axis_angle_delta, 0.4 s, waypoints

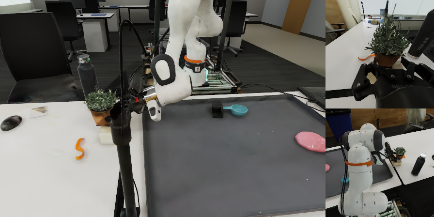R 462 -458 86, -7 -93 -36, -100 7 0, 87. Camera 1132 -304 507, -85 8 -52, 9 100 0

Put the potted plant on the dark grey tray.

position: 0.6 -1.5 -0.9; rotation: 0.36 -0.03 0.93 2.1; gripper: 8.7
